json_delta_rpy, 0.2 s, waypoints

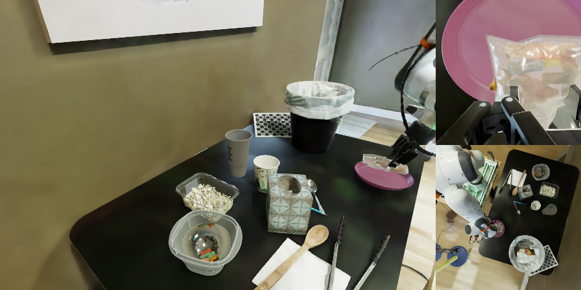R 284 -352 78, 34 13 -93, -34 94 0, 49. Camera 186 594 553, 64 -61 -46, -70 -72 -3

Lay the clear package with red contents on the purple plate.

{"arm": {"position": {"x": -2.9, "y": 2.8, "z": -8.5}, "rotation": {"roll": 0.0, "pitch": 0.0, "yaw": -0.1}, "grip": 0.10}}
